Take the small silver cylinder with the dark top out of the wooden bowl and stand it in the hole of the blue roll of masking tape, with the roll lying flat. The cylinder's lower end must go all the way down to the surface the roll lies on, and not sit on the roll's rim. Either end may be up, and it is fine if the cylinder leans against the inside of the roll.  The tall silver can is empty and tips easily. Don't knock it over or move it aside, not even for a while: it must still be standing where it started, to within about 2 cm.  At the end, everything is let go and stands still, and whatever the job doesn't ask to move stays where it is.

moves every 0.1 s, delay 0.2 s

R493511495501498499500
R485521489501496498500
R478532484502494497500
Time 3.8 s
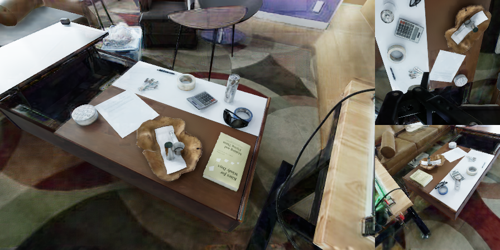C550 R559521402467594492457477412088e642424311

R473539482503494497500
R472541482503494497500
R480531488502496498500
R480529488502496499500
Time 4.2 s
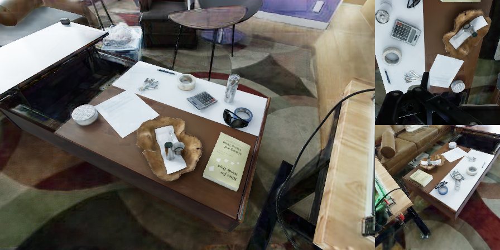C550 R551532396472596491462481409088e638424313

R479530488502496499500
R476533484502495499500
R480527487502495500500
R479530487502495499500
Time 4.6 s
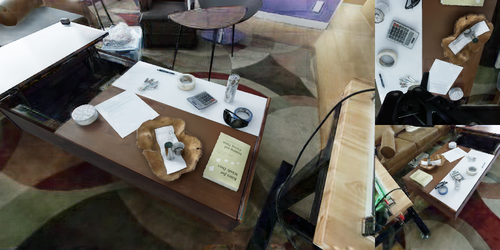C550 R546540392475597492465483408088e631425316

R478531487502495499500
R475535484502494499500
R480528487502495499500
R479530487502495499500
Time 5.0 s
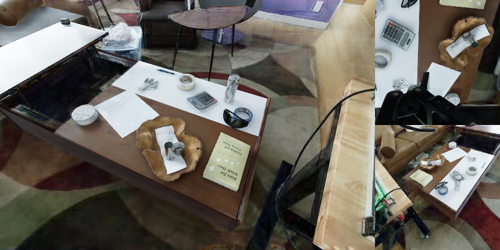C550 R539549388478597492469485406088e624426318

R478531487502494499500
R474534486502494499500
R479527490502495499500
R477529490502495499500
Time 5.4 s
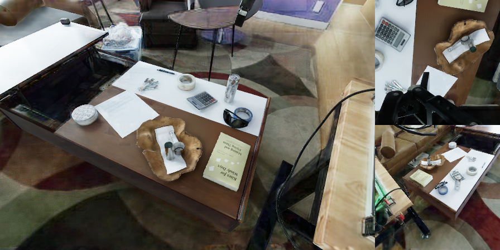C550 R534558383481598492474488404088e617428320

R474530490502494499500
R471534488502494499500
R475527491502495499500
R475530491502495499500
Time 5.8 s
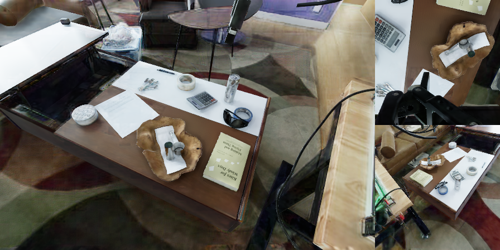C550 R528567378485599493479490403088e609431321

R473531490502494498500
R471534488502494498500
R475528491502495499500
R474530491502495499500
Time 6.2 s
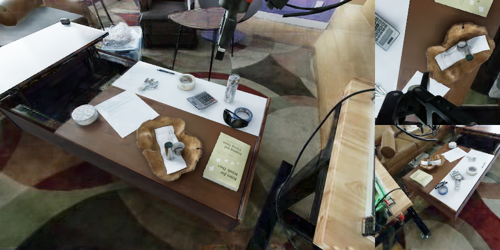C550 R522576374488599494485492402088e600435322

R473532490502496498500
R471535488502495498500
R475528491502496499500
R474530491502496498500
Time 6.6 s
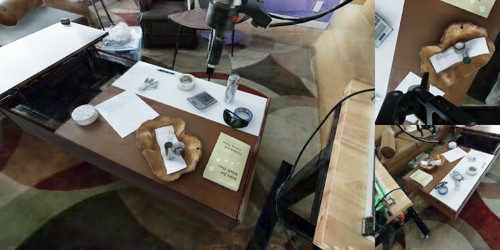C550 R517583370490599494490493401088e593440323

R474532490502497498500
R471535488502496498500
R476529491502497498500
R475531491503497498500
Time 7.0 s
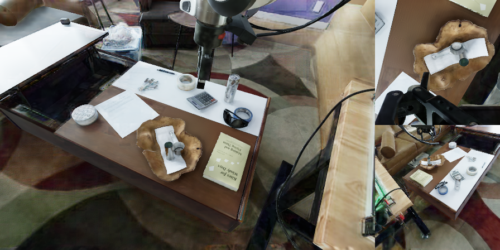C550 R511592366493600495494494400088e585446323

R474533491503496498500
R471536489503495497500
R476529492503497498500
R475532491503497498500
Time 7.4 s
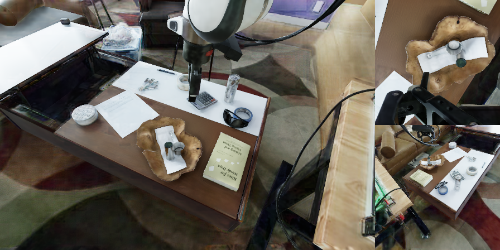C550 R504602361496600496500496400088e577454322

R474534490503497498500
R472537489503496498500
R476530492503497498500
R477534492503497498500
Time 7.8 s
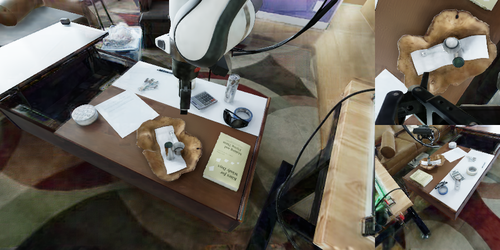C550 R498610357498600497503497400088e572461321

R477537492502497498500
R476541491502497498500
R481533494502498498500
R483537494
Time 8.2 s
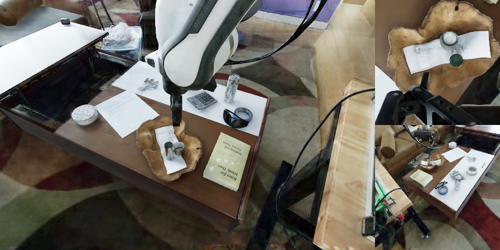C550 R493619354499600499507499400088e566470319

R484538495
R484539495
R485536496
R488533498
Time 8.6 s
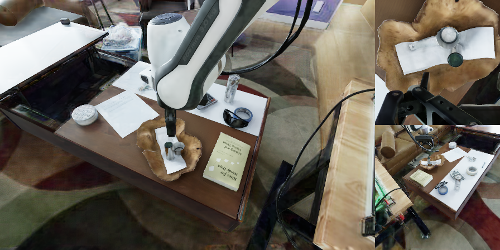C550 R489630351501600499508499400088e562480318

R490527499
R492523500
R493518500
R494515500
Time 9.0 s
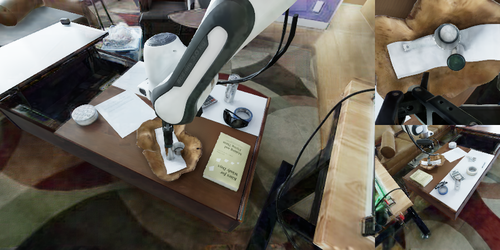C550 R487639350501600500508499400088e560489318

R494513500
R495512500
R495512500
R496512500
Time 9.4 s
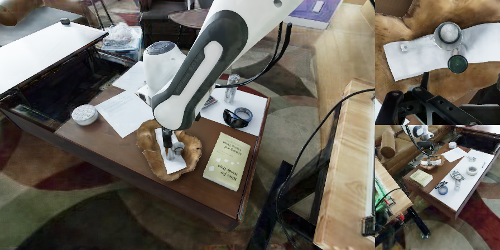C550 R486642350501600500509500400088e559492318

R496509500
R496507500
R497504501
R497503501
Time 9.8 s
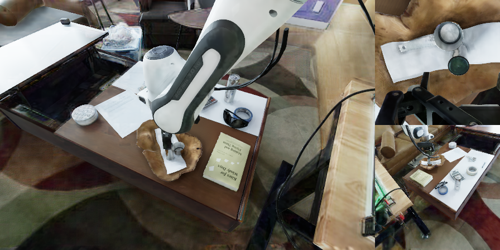C550 R486644350501600500509500400088e559494318

R497502501
R498502501
R498502500
hold
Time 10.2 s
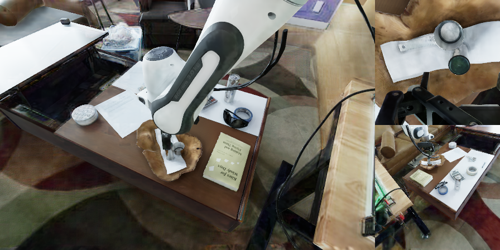C550 R485645350501600500508500400088e559495319

hold
hold
hold
hold
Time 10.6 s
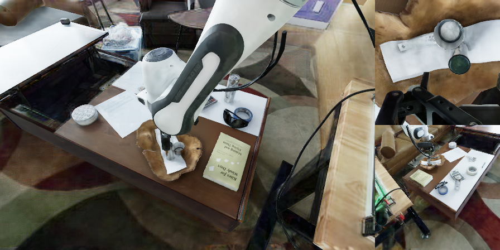C550 R485645350501600500508500400088e559495319

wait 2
R502511499496499499500
R503521499492499498500
R503521500492499498500
R503524501491498497500
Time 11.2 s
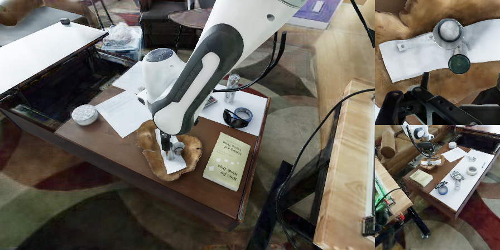C550 R485648349501600497507497400088e559498321

R502522499490498497500
R501520496490498496500
R500518495491497497500
R500514495493497497500
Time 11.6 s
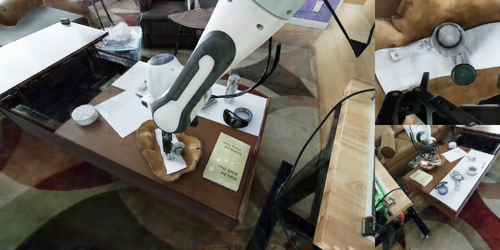C550 R486653350502600490506490401088e560503325

R500512494494497498500
R500511493495497498500
R501510493496497498500
R501510494496497498500
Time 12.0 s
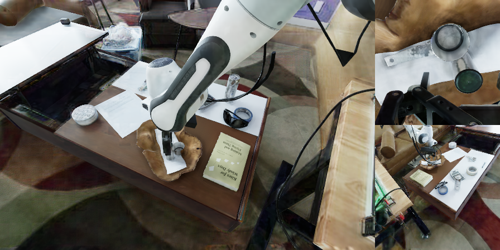C550 R486658350503599486506486401088e560509328

R502510494496497498500
R502507495496497498460
R502504495496497499460
R502501496497497499460
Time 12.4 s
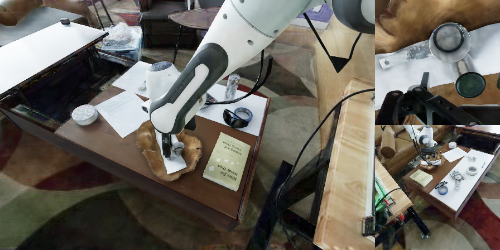C550 R486660349504599485506485401085e561512328

R503499495497497498460
R503499495497497498460
R503499495497497498460
R502499496498498499460
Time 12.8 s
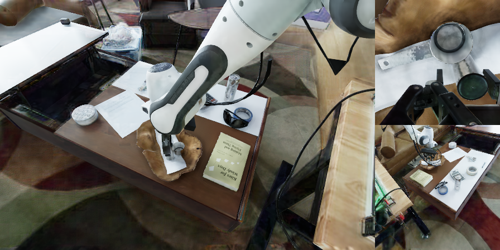C550 R486661349504599485506484401046e561513328

R502500498498499500464
R501500498499500500465
R501500499499500500466
R501500499499501500466
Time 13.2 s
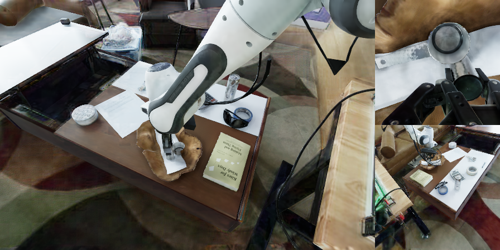C550 R486661348505598483508483402035e561513328

hold
hold
hold
hold
